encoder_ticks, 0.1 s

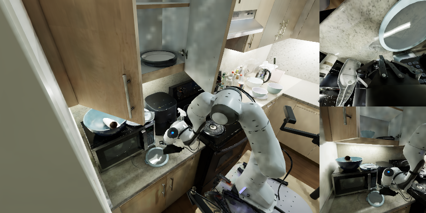R joints 26 35 -15 -121 -73 165 119, 596 117 77, 43 -28 -86, 53 85 -1, 0. Camera 0 730 1061, 60 -55 -58, -67 -74 0
2348,2441,1881,674,1214,3929,3399,0

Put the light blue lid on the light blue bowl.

2343,2452,1886,689,1217,3931,3397,0
